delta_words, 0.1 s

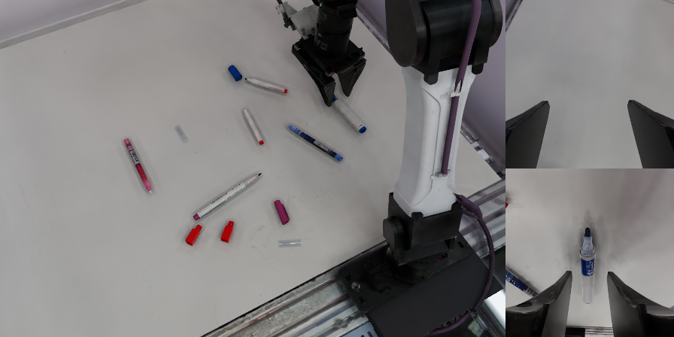R 150 690 566, 0 100 1, 83 0 56, 38. L -403 476 142, -54 39 74, 75 -17 64, 86. Camera 718, 0 86 50, 100 0 0

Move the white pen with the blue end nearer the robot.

R right 2 down 14 near 7 tipnear 1 cw 1 close 1 L right 0
